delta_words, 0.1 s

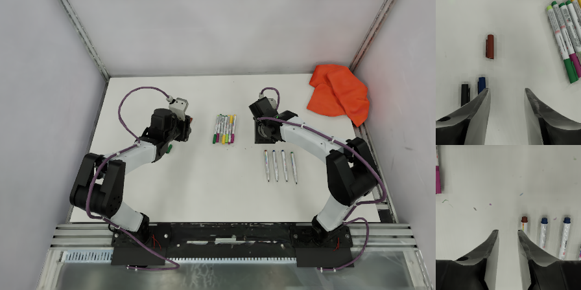R 139 864 507, -2 86 51, 100 2 0, 21. L -159 860 562, 33 53 78, 93 -3 -37, 34. Camera 949, -3 87 49, 100 3 0

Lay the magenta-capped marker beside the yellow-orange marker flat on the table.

R left 16 down 14 away 33 tipnear 1 cw 2 tipright 1 open 1 L right 32 down 11 near 32 tipnear 3 ccw 1 tipright 2 open 1
